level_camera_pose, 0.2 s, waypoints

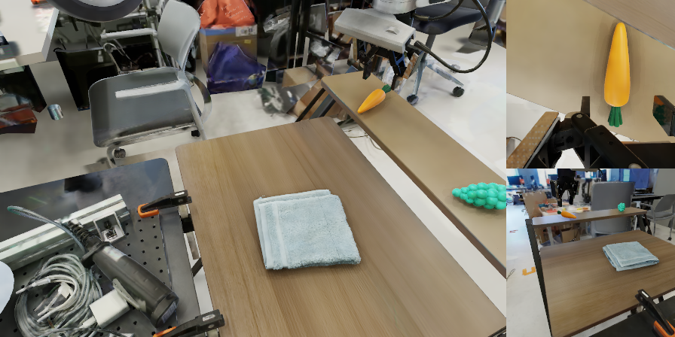R 280 354 658, 14 98 14, -70 0 71, 64. Camera 531, 0 69 73, 100 0 0
R570589414514598514430500571064

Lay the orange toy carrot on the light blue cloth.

R570589414515598514431501572063
